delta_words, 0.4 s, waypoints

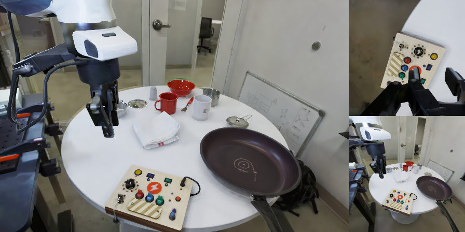R -123 252 363, 7 100 2, -3 -2 100, 40. Camera 474, 3 51 86, 100 -7 0

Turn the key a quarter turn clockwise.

R right 14 down 70 near 38 cw 8 tipleft 2 close 7
